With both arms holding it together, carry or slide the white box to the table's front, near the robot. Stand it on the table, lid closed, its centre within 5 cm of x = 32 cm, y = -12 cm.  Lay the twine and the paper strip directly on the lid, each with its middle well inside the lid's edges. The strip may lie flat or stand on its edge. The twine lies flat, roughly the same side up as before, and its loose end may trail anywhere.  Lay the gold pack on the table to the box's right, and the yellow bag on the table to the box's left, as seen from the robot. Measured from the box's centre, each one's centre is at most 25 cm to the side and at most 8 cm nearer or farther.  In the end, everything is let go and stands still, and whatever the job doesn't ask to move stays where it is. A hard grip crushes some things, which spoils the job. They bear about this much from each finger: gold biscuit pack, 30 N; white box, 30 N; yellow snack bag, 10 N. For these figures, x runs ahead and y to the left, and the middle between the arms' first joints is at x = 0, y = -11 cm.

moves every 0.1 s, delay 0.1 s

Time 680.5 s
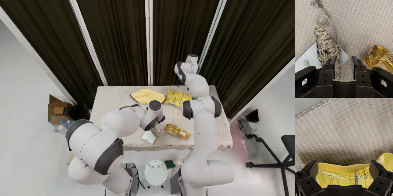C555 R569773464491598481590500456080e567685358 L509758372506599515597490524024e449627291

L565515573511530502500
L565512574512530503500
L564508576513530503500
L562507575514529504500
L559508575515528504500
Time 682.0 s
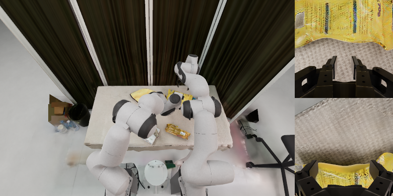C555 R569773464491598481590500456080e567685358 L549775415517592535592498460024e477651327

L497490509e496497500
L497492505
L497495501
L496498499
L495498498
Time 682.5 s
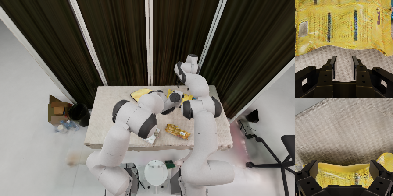C555 R569773464491598481590500456080e567685358 L549773418517591537591499459024e477651327

L496498498
L497498497
L499499497
L500500496
L500501496
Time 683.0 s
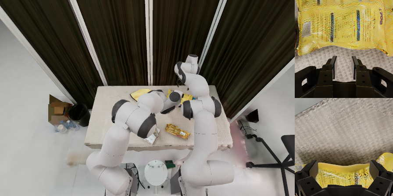C555 R569773464491598481590500456080e567685358 L548772418516591537591500459024e477651327

L500501497
L499501498
L498501498
L498501499
hold
hold
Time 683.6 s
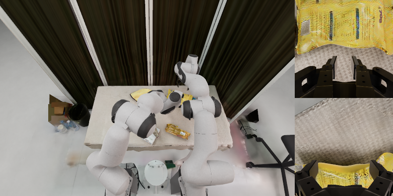C555 R569773464491598481590500456080e567685358 L548773417516592537591500459024e476651327

hold
hold
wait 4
R501501501 L501502500500501500540
R502502501 L502503501500501500540
R504507503 L503507502500502500540
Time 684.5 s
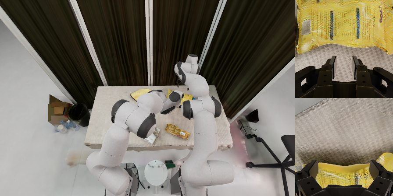C555 R569773464491598481590500456080e567685358 L548772417516592537591500459032e476651327

R505512504500499500500 L503512504501502500540
R505523504 L503523505501502500528
R505532504 L503533506501502500515
R504538503 L505540510
R503539502 L507543514
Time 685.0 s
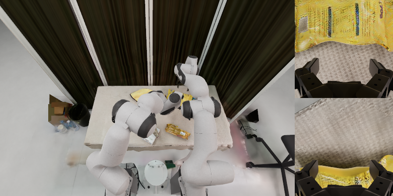C555 R570778463491598481590500456080e567687359 L548776416516592536591500458079e477652328

R503529502 L508534515
R501524500 L512528520
R499519498 L515523522
R498517497 L515521523
R496514494 L516516524502499499500
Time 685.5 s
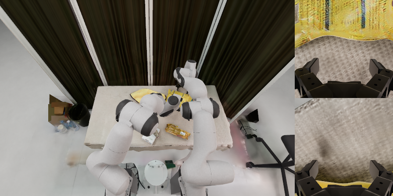C555 R570787463491598481590499456080e567691360 L548785417516592535590500457079e480657331

R495510493500497501500 L515513523
R494506491500496501500 L514510523
R494502490500496501500 L513508522502498500500
R495499491500496500500 L511508518
R496498490500496500500 L511508517
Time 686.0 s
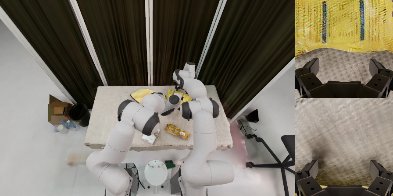C555 R568791461491598481590500456080e566690360 L550786421517592536591500457079e481661333

R497499490500496500500 L510509517500497500500
R498499491499496500500 L510509515
R500500493499496500500 L509510513
R501500495499496500500 L509511512
R501501496500497500500 L508511511
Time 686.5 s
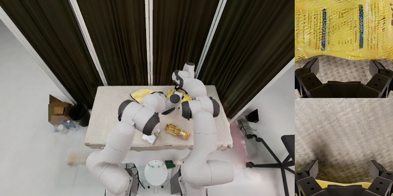C555 R567790459491598481590500457080e565687359 L551785423517591537591500458079e481661334

R501501496500497500500 L508510511
R501501496500497500500 L508510510
R501500496 L508509510
R500500497 L509505509
R500500498 L508500508
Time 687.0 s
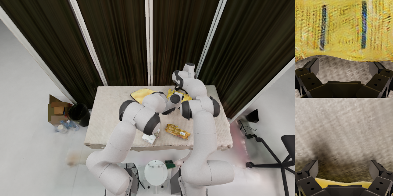C555 R567791459491598481591500459080e565686359 L551788424516592536591501459079e482664335

R500500498 L506496506
R500501497 L504494504
R499501497 L502494502
R498501497 L501494502
R497501497 L501495502
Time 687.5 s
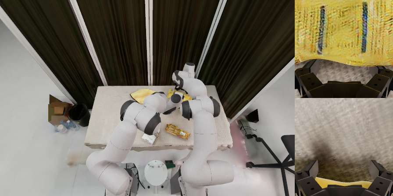C555 R568790459492598482592500460080e565685358 L553789425516592536592500460079e483665336

R497501497 L501495502
R497501497 L501495502
R497501497 L501495502
R497501497 L501495502
R497501497 L501495502
R497501497 L501495502
R497501497 L501495502
R497501497 L501495502
R497501496 L501494502
R497500496 L501493503
R496499494 L502491504
R495499493 L502488506
R494488491 L503477507
R494478490497501502500 L503466508500501500500
R493465490496501502500 L501452507
R492457489495501502500 L499442507500501500500
